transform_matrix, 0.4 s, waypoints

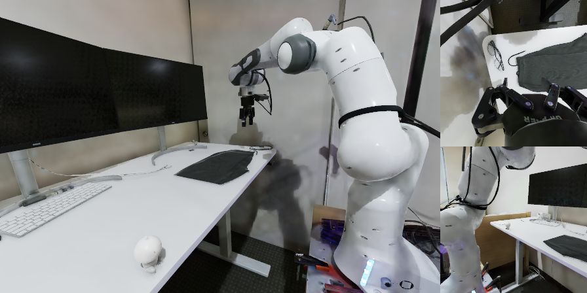R 503 -463 165, 0 0 -100, 9 100 0, 88. Camera 133 525 300, 48 -84 -24, -87 -48 -4
matrix: -0.996 0.094 -0.002 0.503 0.094 0.996 -0.001 -0.463 0.002 -0.001 -1.000 0.165; gripper: 0.088

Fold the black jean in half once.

matrix: -0.995 0.099 -0.003 0.503 0.099 0.995 0.001 -0.460 0.003 0.001 -1.000 0.165
